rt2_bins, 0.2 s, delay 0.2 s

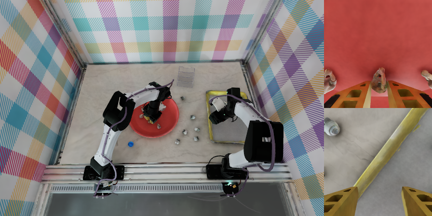R 285 -285 64, 27 24 -93, 57 -82 -4, 47. L 289 83 25, -18 22 -96, -64 -77 -5, 17. Camera -168 -3 946, 50 2 -86, -1 -100 -2

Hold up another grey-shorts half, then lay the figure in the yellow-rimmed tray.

0 120 151 122 132 117 153 122 104 148 144 94 85 145 255
